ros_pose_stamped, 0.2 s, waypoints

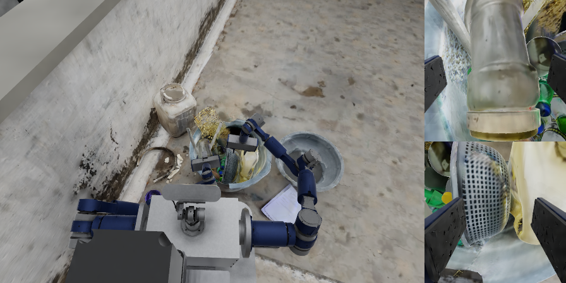R 511 -204 356, 17 -1 -98, -13 -99 -2, 54. L 506 -14 292, 69 6 -72, 19 -98 11, 85. Camera -182 -49 1554, 53 0 -85, 3 -100 2
right_pose: {position: {x: 0.5114, y: -0.2042, z: 0.3557}, orientation: {x: -0.994, y: 0.066, z: -0.088, w: 0.002}}
right_gripper: {position: 0.0541}
left_pose: {position: {x: 0.5062, y: -0.0138, z: 0.2917}, orientation: {x: 0.920, y: 0.110, z: 0.376, w: 0.015}}
left_gripper: {position: 0.0846}

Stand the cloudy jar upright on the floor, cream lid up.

right_pose: {position: {x: 0.5118, y: -0.2036, z: 0.3556}, orientation: {x: -0.994, y: 0.064, z: -0.089, w: 0.003}}
right_gripper: {position: 0.0543}
left_pose: {position: {x: 0.5114, y: -0.0135, z: 0.2864}, orientation: {x: 0.920, y: 0.110, z: 0.376, w: 0.014}}
left_gripper: {position: 0.0856}
